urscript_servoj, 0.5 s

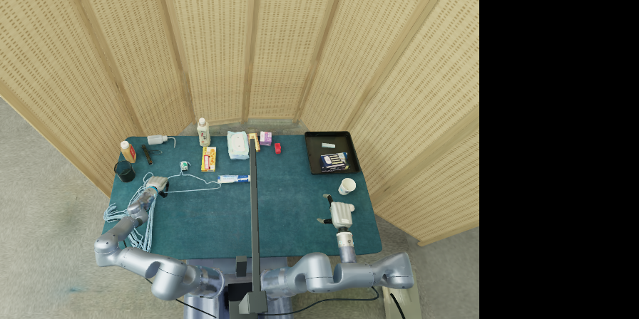R joints 1 -62 3 -107 -85 86 -11, 314 -368 218, 47 60 -65, 88 -27 39, 94, tips -15 71 149, -13 156 149, -25 78 87, -35 84 69, -49 88 54. L joints -24 -78 -46 -74 -21 5 112, 442 378 76, -6 -25 -97, 100 5 -8, 4, tips -13 89 119, 0 100 153, 12 71 98, 28 78 86, 43 81 74. Camera -102 38 1413, 49 -2 -87, 0 -100 2
servoj([0.0156, -1.0869, 0.0588, -1.8706, -1.4906, 1.5024, -0.1944]) # right
rq_move(0) # right
set_thumb([-0.015, 0.071, 0.149]) # right
set_index([-0.013, 0.156, 0.149]) # right
set_middle([-0.025, 0.078, 0.087]) # right
set_ring([-0.035, 0.084, 0.069]) # right
set_little([-0.049, 0.088, 0.054]) # right
servoj([-0.4160, -1.3560, -0.7948, -1.2894, -0.3624, 0.0882, 1.9609]) # left
rq_move(244) # left
set_thumb([-0.013, 0.089, 0.119]) # left
set_index([0.000, 0.100, 0.153]) # left
set_middle([0.012, 0.071, 0.098]) # left
set_ring([0.028, 0.078, 0.086]) # left
set_little([0.043, 0.081, 0.074]) # left

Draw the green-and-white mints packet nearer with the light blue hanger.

servoj([0.0109, -1.2912, -0.8433, -1.4375, -0.1900, -0.2713, 2.1376]) # left
rq_move(255) # left
set_thumb([-0.013, 0.089, 0.120]) # left
set_index([0.000, 0.100, 0.154]) # left
